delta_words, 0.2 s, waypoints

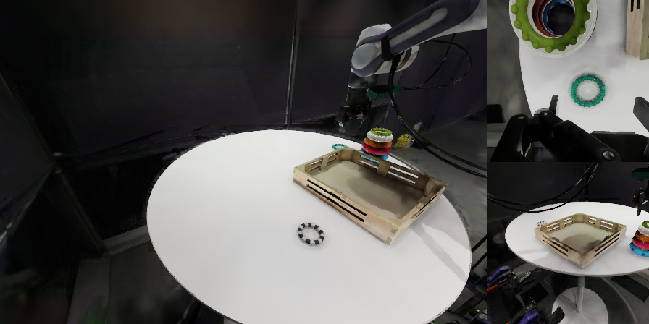R 428 283 737, 3 100 0, -90 3 -43, 88. Camera 379, -2 49 87, 100 4 0

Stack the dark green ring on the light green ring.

R left 14 down 55 away 23 cw 1 tipleft 1
